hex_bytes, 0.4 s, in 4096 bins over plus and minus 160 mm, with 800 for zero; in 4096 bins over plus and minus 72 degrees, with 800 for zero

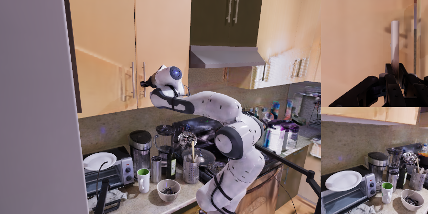R -99 192 1192, -50 30 81, -85 -1 -52, 13. Camera 926, 0 27 96, 100 0 0

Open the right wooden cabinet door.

8697C561F8097F97FDFFF
